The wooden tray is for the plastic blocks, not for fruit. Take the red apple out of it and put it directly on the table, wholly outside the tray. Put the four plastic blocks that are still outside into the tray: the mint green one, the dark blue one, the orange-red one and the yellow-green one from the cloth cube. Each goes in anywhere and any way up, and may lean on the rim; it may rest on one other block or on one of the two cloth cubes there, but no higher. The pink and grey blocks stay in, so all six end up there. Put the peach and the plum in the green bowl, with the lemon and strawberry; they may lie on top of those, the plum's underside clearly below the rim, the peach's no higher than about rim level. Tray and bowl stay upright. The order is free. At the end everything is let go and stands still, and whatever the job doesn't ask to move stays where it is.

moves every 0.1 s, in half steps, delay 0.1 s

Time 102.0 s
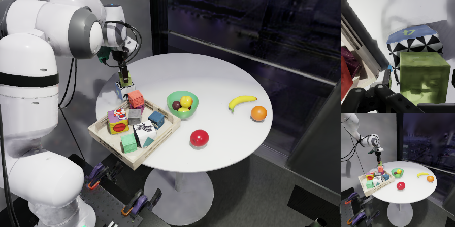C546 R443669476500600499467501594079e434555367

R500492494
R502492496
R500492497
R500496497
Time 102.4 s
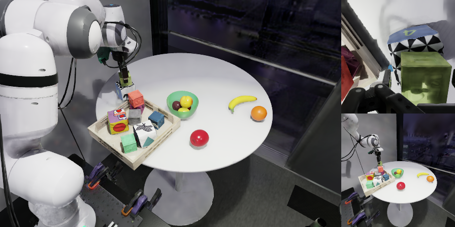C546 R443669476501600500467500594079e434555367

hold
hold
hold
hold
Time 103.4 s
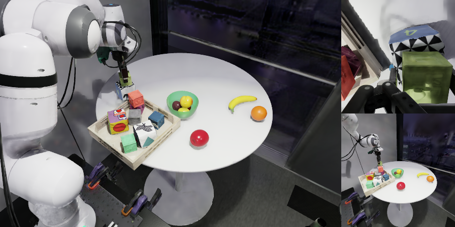C546 R443668475501600500467500594061e434554366

R499500501499500501460
R499498501499500501460
R499498501499500501460
R499498501499500501460
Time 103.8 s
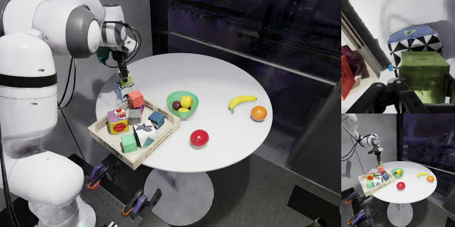C546 R443668475501600500467500594046e434554366

R500480500499500501460
R500460500
R517438477501496501490
R532418452501492501490
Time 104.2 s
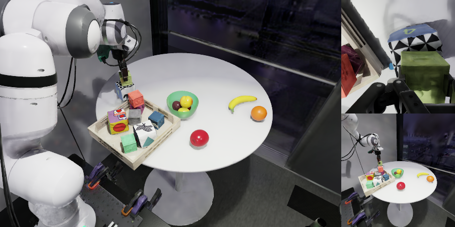C546 R444666476501600499467501594046e434553365

R547428427501482501490
R555444409501474501490
R557466399500468503490
R540482413500474503490
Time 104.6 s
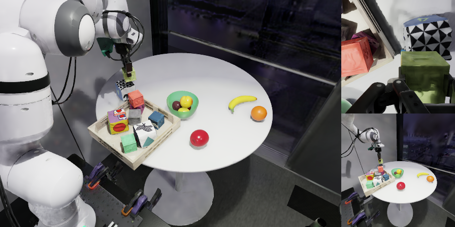C546 R451657469501600500461501592046e433548359

R538490414501472501490
R538494417503470503490
R545496413504468502490
R540496428507472502490
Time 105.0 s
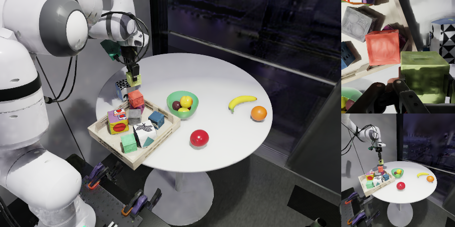C546 R457655459500600497451503587046e433544352

R543498426506472500490
R545498424507470499490
R551498419507468499490
R542498433508474500490
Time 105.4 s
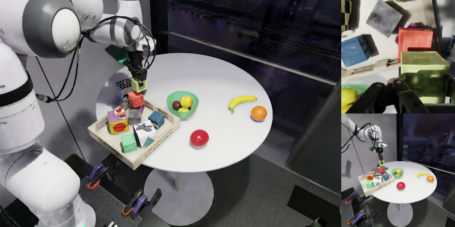C546 R465655448500600497439503579046e432541345

R543500428508472500490
R546502426508470500490
R551504419507468499490
R544502433507474499490
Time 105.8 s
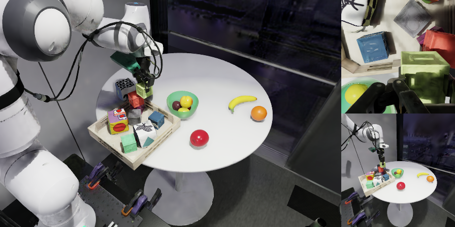C546 R472656438499600497430502571046e431539339

R543512434507474499490
R543522434507472499490
R544530430507472499490
R538526441509476498490
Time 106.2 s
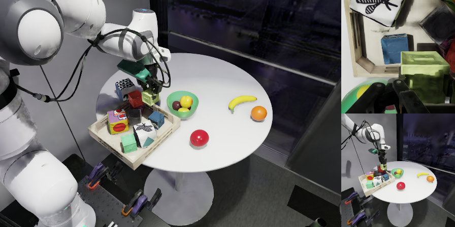C546 R479658428499600497422501563046e431538335

R526534460509484498490
R512538478509488498490
R503540489507492499490
R503540494507494499490
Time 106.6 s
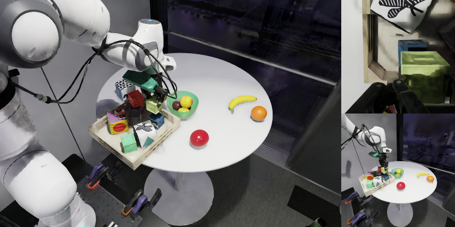C546 R483664422499600497418501558046e431537334

R507538499507494499490
R508534500506494497490
R510530502506494497490
R510528502506494497490
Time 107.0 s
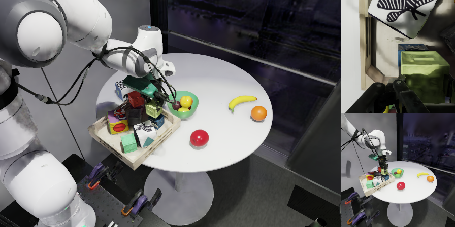C546 R483668421499600498418500557046e432538336

R511526501506494497490
R511526501506494497490
R513520499506494497490
R513514499506494497490
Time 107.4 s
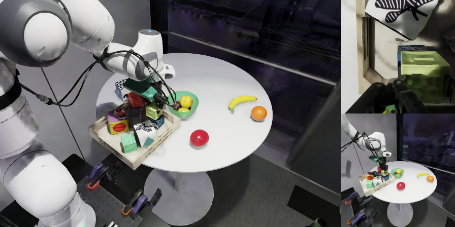C546 R483671421499600498418500557046e433538337

R511510501506494497490
R511506501506494497490
R511506501504494496490
R511506501504494496490
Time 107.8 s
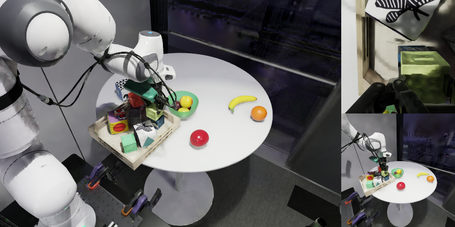C546 R483672421499600498418500557046e434539337

R508506500503496497490
R504504499
hold
hold
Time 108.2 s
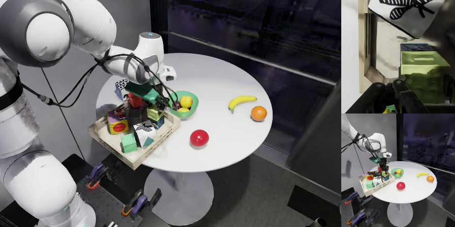C546 R484673421500600500417500556046e434539337

hold
hold
R500498500500500500520
R500496500500500500520
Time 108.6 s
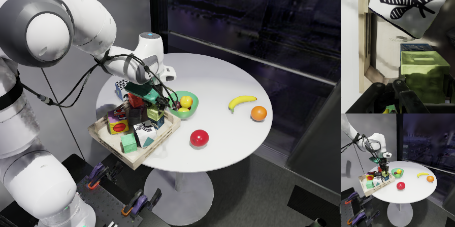C546 R484673421500600500417500555046e434539337

R500478500500500500520
R500458500500500500513
R500424500
R499394496
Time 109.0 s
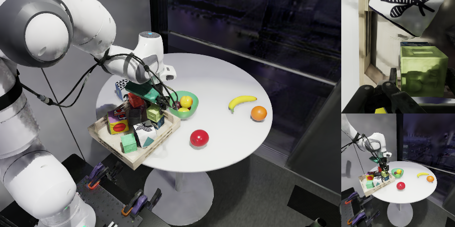C546 R484671421500600501417500555065e433538336

R495360494
R492336491
R488374492
R485420492
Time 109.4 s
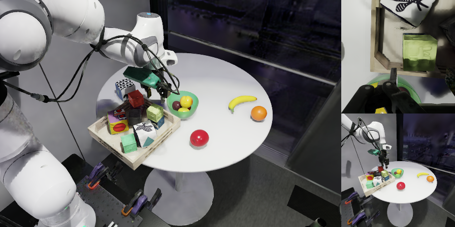C546 R486654422503600500416502555065e428536330

R483466494498500507500
R483492494497500508500
R485498495497500508500
R489496499500502506500
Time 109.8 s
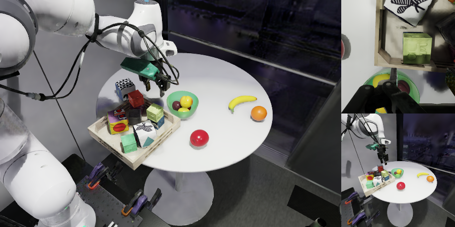C546 R485647421502600500416502555065e425535326

R494494503
R497494503
R500496503
hold
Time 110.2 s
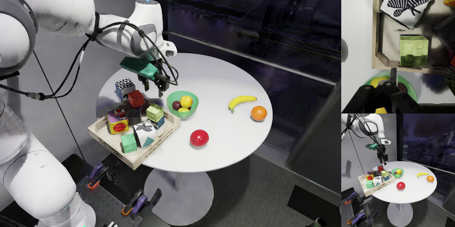C546 R484647421500600500417500555065e425535326

hold
hold
hold
hold
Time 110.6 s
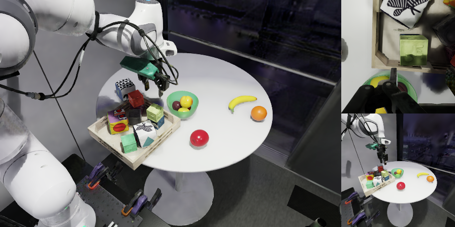C546 R484647421500600500417500555065e425535326

hold
hold
hold
hold
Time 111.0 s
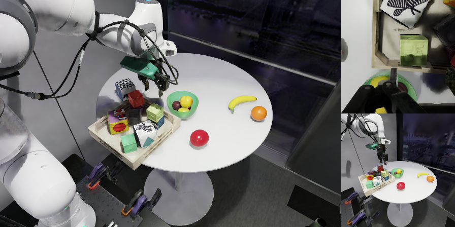C546 R484647421500600500417500555065e425535326

hold
hold
hold
hold
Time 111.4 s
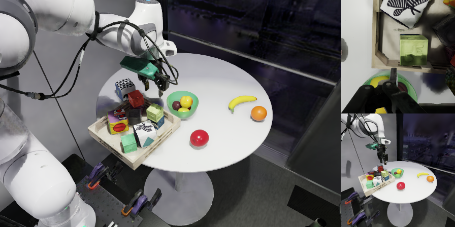C546 R484647421500600500417500555065e425535326

done
